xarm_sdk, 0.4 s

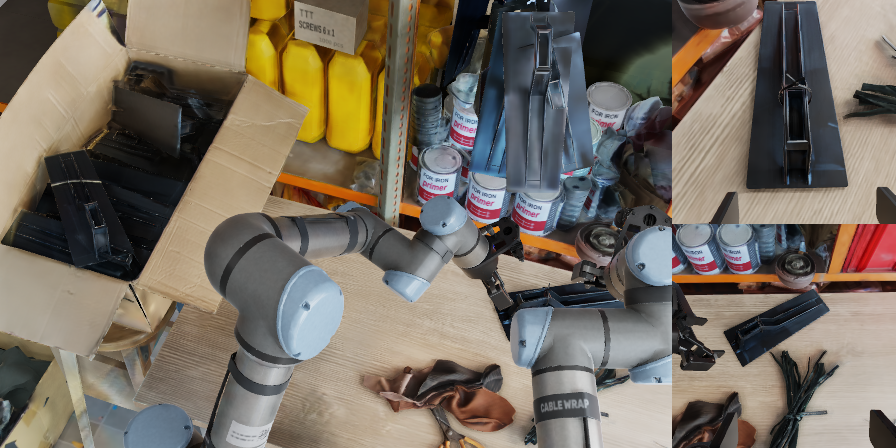R 380 -358 425, 48 1 -88, 1 -100 0, 87. L 552 -183 124, 26 -43 -87, -85 -52 1, 88. Camera -498 -182 1513, 61 21 -77, 32 -95 0
right.set_servo_cartesian([379.9, -357.7, 424.8, -179.8, -28.6, 0.2])
right.set_gripper_position(848)
left.set_servo_cartesian([551.6, -183.3, 124.4, 179.5, -30.1, -58.3])
left.set_gripper_position(850)

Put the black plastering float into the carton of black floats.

left.set_servo_cartesian([570.0, -202.9, 110.5, 179.6, -30.2, -58.4])
